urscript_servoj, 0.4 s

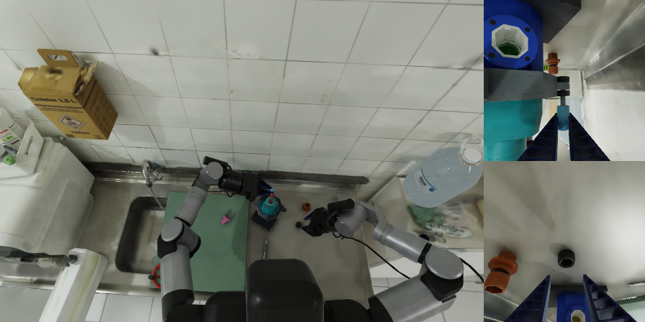R joints -76 -90 81 -118 -99 44 70, 359 -209 52, 17 31 -94, -88 48 0, 40. L joints -75 30 -46 -42 125 72 -6, 483 -69 129, -7 -86 -50, 100 -9 1, 13. Camera 58 50 1170, 48 0 -88, -2 -100 -1
servoj([-1.3275, -1.5786, 1.4075, -2.0614, -1.7224, 0.7607, 1.2301]) # right
rq_move(157) # right
servoj([-1.3175, 0.5268, -0.8075, -0.7317, 2.1881, 1.2546, -0.1090]) # left
rq_move(222) # left

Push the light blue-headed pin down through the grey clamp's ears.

rq_move(156) # right
servoj([-1.3120, 0.5154, -0.8075, -0.7113, 2.1883, 1.2555, -0.0917]) # left
rq_move(255) # left
